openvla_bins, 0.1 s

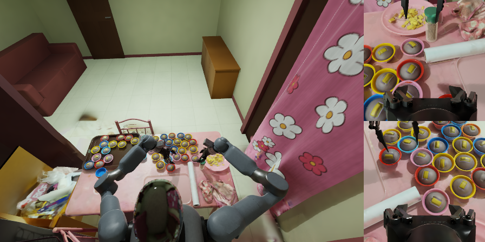R 132 290 1212, -42 47 78, 38 -69 62, 83. L -55 307 1232, 61 55 57, -10 77 -63, 84. Camera 1206, -2 -67 -74

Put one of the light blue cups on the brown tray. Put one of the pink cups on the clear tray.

127 128 132 123 135 121 205 110 126 133 127 123 148 209
